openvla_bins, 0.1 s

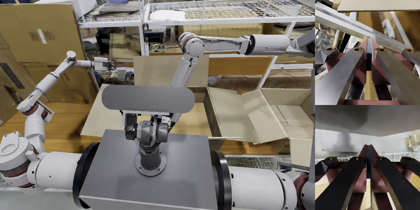R -15 119 545, -33 80 50, -94 -26 -20, 0. L -241 -276 1122, 86 -9 51, -5 97 26, 0. Base. Head 0 47. Camera 981, -3 -71 -70

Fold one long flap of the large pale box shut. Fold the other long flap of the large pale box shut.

128 130 131 128 128 128 0 133 129 129 128 128 128 0 128 128 128 128 128
